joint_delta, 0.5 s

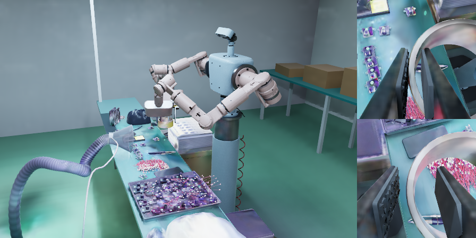R joints -23 85 33 -96 65 86 3, 386 36 249, 15 56 -82, 96 -27 -1, 30. L joints -143 -97 130 -78 -66 94 45, 460 11 252, -18 -64 -74, -96 27 0, 10. Camera 938 1679 891, -32 -88 -34, -94 34 0

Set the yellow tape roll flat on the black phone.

R525483523472532530516502 L500500500500500500500490
